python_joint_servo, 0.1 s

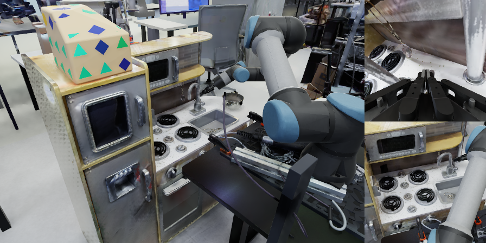R joints -220 -21 66 -123 -35 -73, 791 -221 82, 45 70 -55, 58 -70 -42, 1. Camera -151 709 703, 65 -55 -52, -64 -77 0
arm.servo_j([-3.839, -0.373, 1.144, -2.145, -0.602, -1.278])
arm.gripper.move(0.001)

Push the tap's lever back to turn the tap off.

arm.servo_j([-3.852, -0.414, 1.161, -2.101, -0.606, -1.303])
arm.gripper.move(0.000)
